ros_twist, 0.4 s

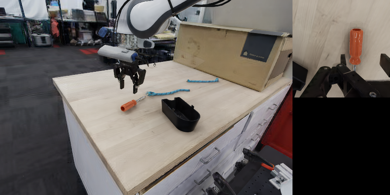R 613 246 99, -1 -1 -100, 92 39 -2, 63. Camera 103 563 385, 68 -56 -47, -59 -80 8

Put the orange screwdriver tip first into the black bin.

twist: {linear: {x: -0.007, y: 0.006, z: -0.133}, angular: {x: 0.00, y: 0.00, z: 0.00}}
gripper: {position: 0.062}
